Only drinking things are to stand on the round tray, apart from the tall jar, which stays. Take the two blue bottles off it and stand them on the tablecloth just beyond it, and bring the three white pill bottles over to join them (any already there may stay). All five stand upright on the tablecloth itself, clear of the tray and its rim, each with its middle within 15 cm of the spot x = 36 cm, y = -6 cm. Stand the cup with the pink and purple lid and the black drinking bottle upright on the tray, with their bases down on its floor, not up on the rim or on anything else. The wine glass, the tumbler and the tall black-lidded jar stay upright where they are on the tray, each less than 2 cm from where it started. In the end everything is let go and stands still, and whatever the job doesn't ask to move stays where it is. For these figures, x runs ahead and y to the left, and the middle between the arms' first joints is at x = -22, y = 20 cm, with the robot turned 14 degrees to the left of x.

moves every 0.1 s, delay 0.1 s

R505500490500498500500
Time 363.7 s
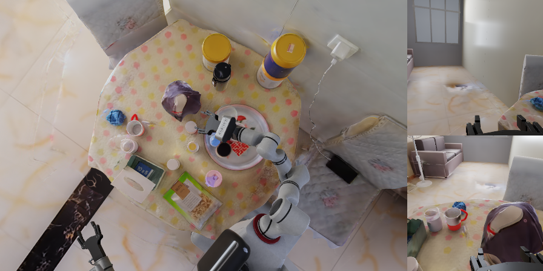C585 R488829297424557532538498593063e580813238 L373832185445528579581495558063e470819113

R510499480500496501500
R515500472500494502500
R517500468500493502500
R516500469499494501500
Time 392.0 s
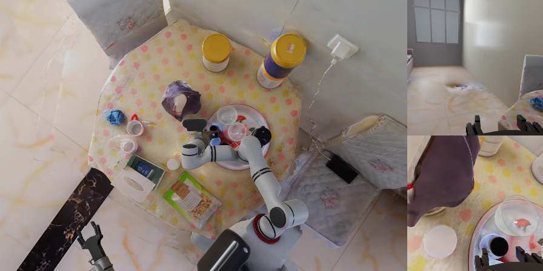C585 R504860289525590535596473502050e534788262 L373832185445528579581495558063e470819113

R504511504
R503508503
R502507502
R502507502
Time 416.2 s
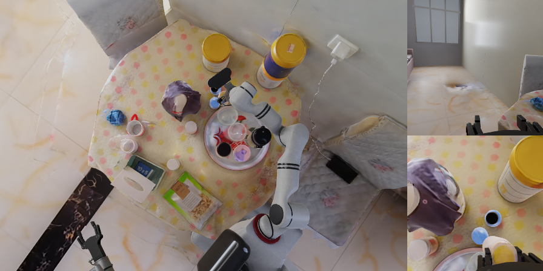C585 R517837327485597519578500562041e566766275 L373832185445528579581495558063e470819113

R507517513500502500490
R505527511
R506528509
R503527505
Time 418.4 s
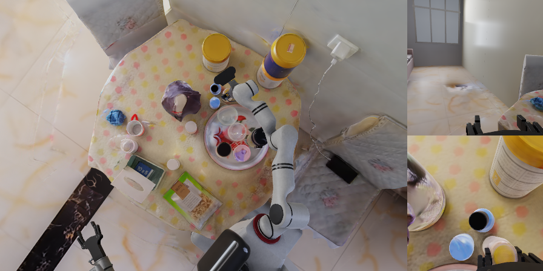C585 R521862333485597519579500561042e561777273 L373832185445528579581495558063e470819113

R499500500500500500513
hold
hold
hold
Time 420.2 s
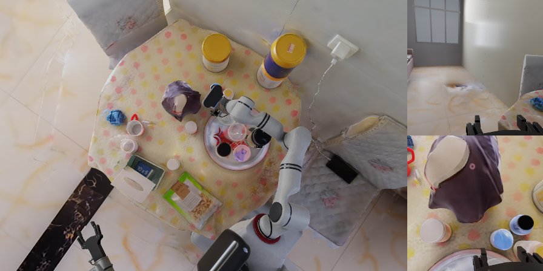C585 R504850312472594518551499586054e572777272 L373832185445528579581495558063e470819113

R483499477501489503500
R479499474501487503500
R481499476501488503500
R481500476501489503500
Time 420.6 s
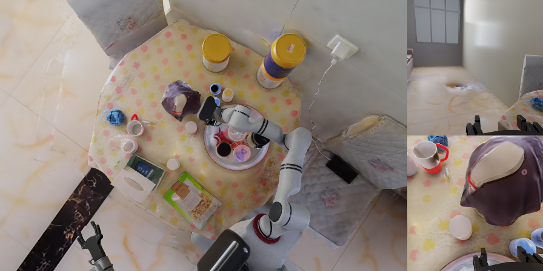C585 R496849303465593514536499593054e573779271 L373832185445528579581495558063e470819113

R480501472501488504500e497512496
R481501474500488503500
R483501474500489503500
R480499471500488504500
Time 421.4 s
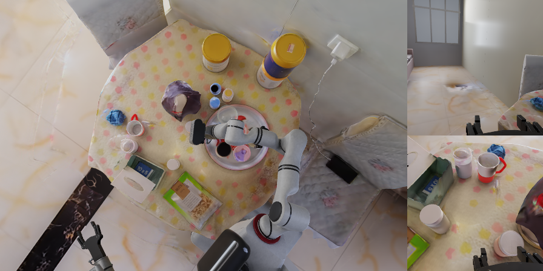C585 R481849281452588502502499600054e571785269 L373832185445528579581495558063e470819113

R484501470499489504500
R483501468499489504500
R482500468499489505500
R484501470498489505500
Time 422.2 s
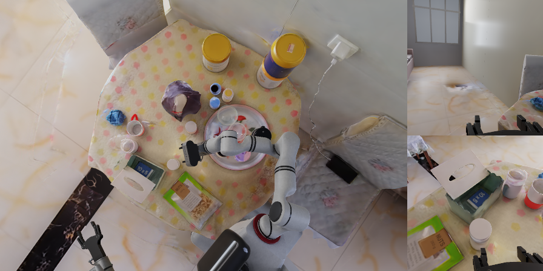C585 R469850259444582485473500596054e567791266 L373832185445528579581495558063e470819113

R494501491499497501500
R494502492
R495501491499498501500
R496501493500498501500
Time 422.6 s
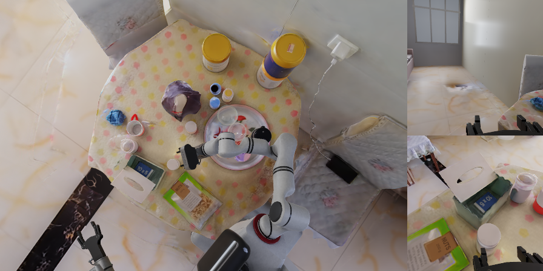C585 R467851255444581482470500595054e565793265 L373832185445528579581495558063e470819113

R496501493500498501500
R496501493
R496501493499498501500
R497501495
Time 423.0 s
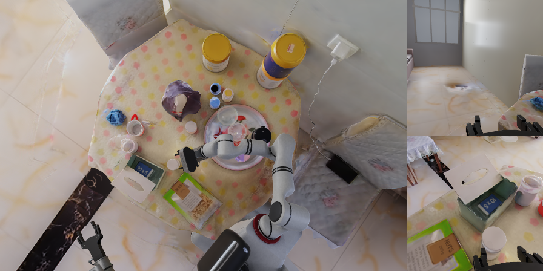C585 R466852253443580481467500595054e564794265 L373832185445528579581495558063e470819113

R499500498
hold
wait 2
R495507498500500500509
R489514497500500500509
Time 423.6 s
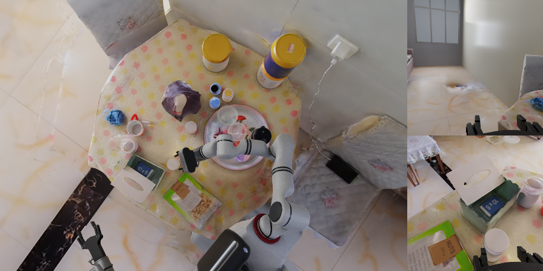C585 R465853252443580480467500595057e563795264 L373832185445528579581495558063e470819113

R487517495500500500506
R488514495
R490512495
R492510497
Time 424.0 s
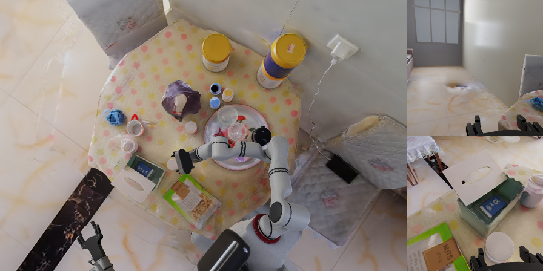C585 R460859251443580480467500595062e560798262 L373832185445528579581495558063e470819113

R495507498
R496505498
R496505498
R496506498
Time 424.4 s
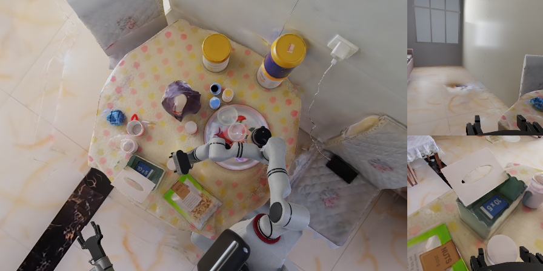C585 R458861250443580480467500595062e558799261 L373832185445528579581495558063e470819113

R496506498
R495506498
R496504499
R499501499
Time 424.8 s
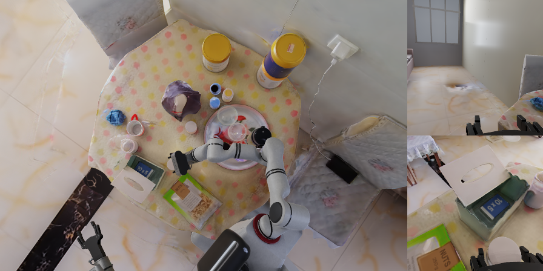C585 R457863249443580480467500595062e557800260 L373832185445528579581495558063e470819113

hold
hold
hold
hold
R500501500500500500460
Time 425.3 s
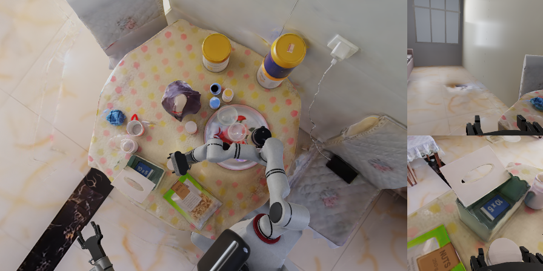C585 R457863249443580480467500594062e556800260 L373832185445528579581495558063e470819113

R500501500500500500460
R500500500500500500460
R500500500500500500460
R500500500500500500460
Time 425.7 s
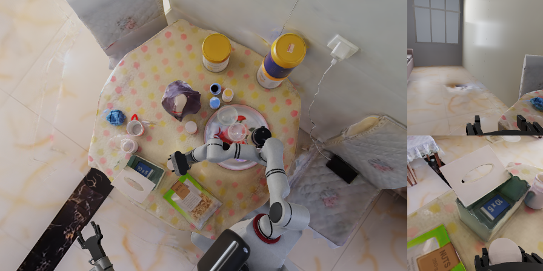C585 R457863249443580480467500594050e556800260 L373832185445528579581495558063e470819113

R500500500500500500460
R502492502
R504484503
R512476513500505501490
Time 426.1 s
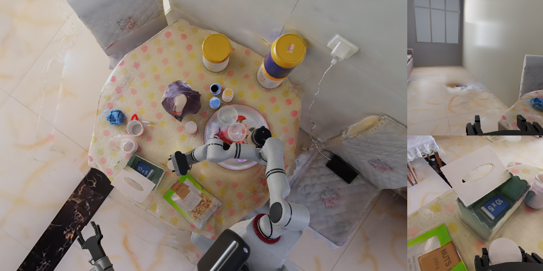C585 R458861250443580480467500595050e559799261 L373832185445528579581495558063e470819113

R521473521500509501490
R532473531501512500490
R536472535501513499490
R532477532501512499490
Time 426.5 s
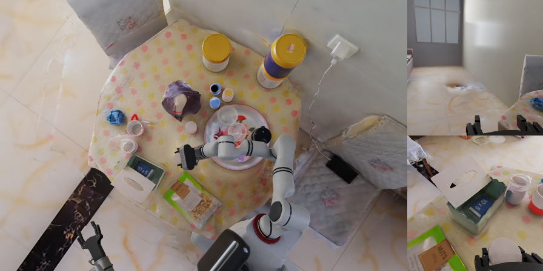C585 R468849260440580489483500599050e568795264 L373832185445528579581495558063e470819113

R526481527501510500490
R524483524500509500490
R515489516500505500490
R515491516500505500490
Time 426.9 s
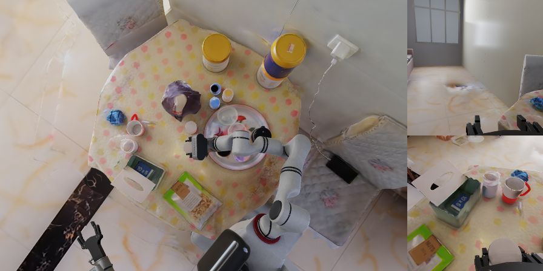C585 R477843270440580497495500600050e578790264 L373832185445528579581495558063e470819113

R519488521500508500490
R523486528501510500490
R515490517500506500490e510498497
R514492518500506500490e508498497
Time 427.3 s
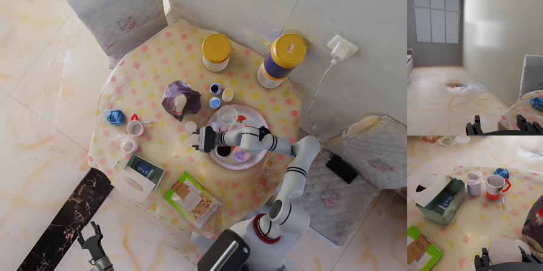C585 R485838278440580504506499600050e584787264 L373832185445528579581495558063e470819113

R516491523500509500490
R521490529500511500490
R513493519500506500490
R512495520500506500490
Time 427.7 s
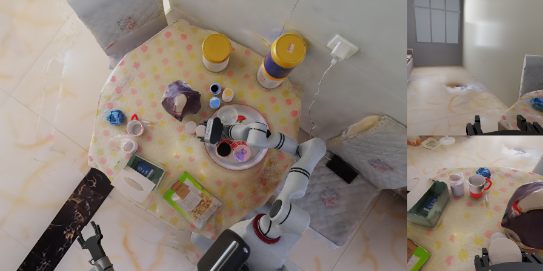C585 R491836288441580511517500598050e587786263 L373832185445528579581495558063e470819113

R514493526500508500490
R517492533500511500490
R511494521500507500490
R509495521500506500490
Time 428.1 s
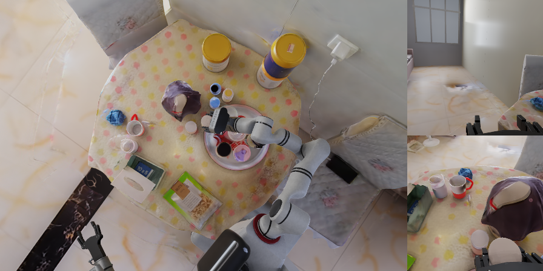C585 R496833298443580517529500596050e589783263 L373832185445528579581495558063e470819113

R509494529500508501490
R510493536501510501490
R506494523501506500490
R503495523501506500490
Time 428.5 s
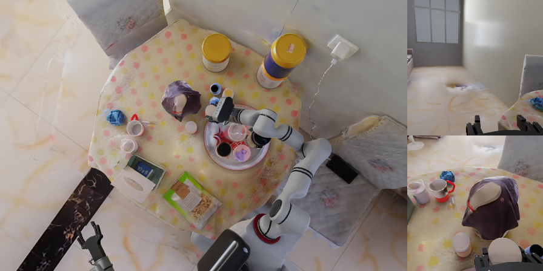C585 R500832309445580524539500592050e589782264 L373832185445528579581495558063e470819113

R502495531500508501490
R504495537500510500490
R501495523501506500490
R497495524501506501490
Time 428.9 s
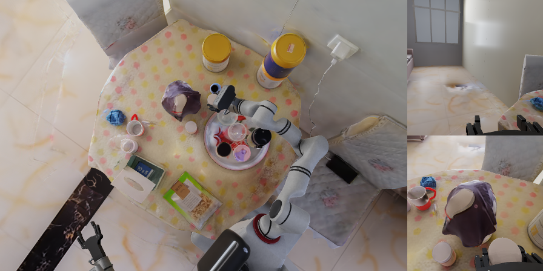C585 R502831321448580530549500587050e585780267 L373832185445528579581495558063e470819113

R497497532500509501490
R496496537501511500490
R495496523501506500490
R491497523501507501490
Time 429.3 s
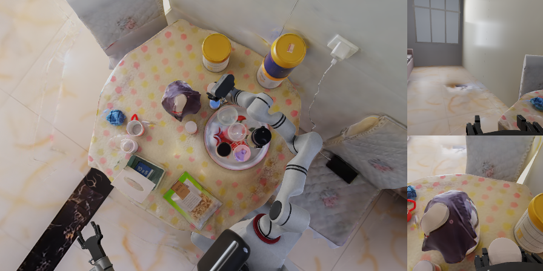C585 R502831332452580535559500580050e579779269 L373832185445528579581495558063e470819113

R490501530500511501490
R487500533501511501490
R485508528501510501490
R484517525501510500490
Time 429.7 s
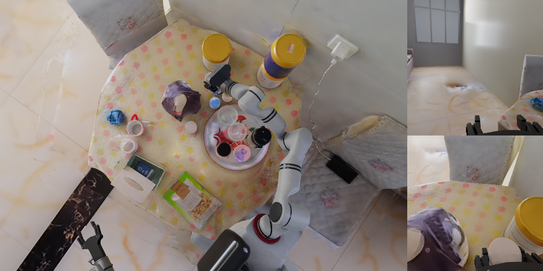C585 R498833345458580544572500569050e569778272 L373832185445528579581495558063e470819113

R488515515500506500490
R489517509500503501490
R491526508500503501490
R492535507500504500490
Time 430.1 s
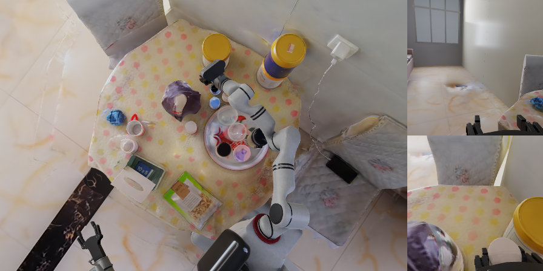C585 R495843351462580547578500563050e561780272 L373832185445528579581495558063e470819113

R492520504
R494517501
R496519502
R498523500
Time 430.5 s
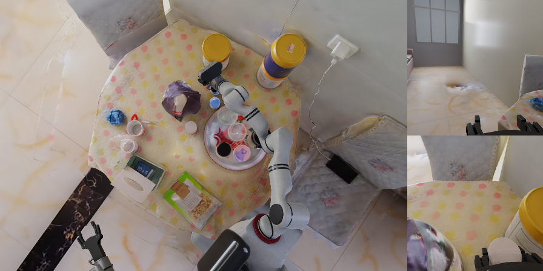C585 R494853352464580548579500561050e556783270 L373832185445528579581495558063e470819113

R496517500
R495512500
R496506500
R496505500
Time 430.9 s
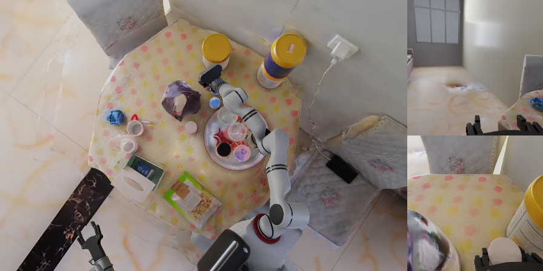C585 R494859352464580548579499561050e554786269 L373832185445528579581495558063e470819113

R496505501
R497506500
R497505500
R496505500
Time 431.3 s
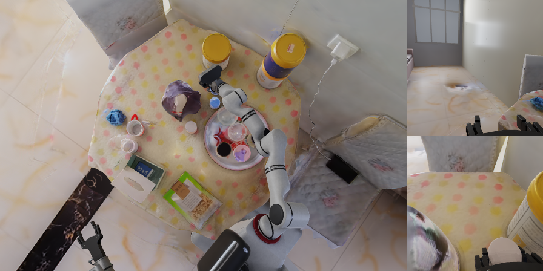C585 R494862352464580548579499561050e553786269 L373832185445528579581495558063e470819113

R496505500
R496503500
R497500500
R497498500
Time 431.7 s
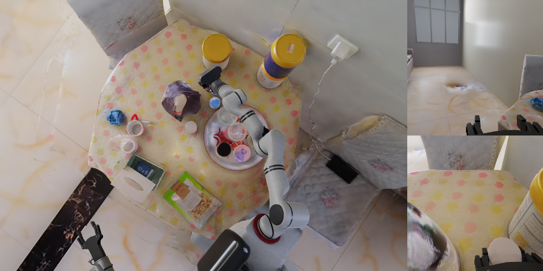C585 R494864352464580548579499561050e552787268 L373832185445528579581495558063e470819113

R497498500
R498498500
R498499500
R498499500
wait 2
R499499500500501500514
R499499500500501500514
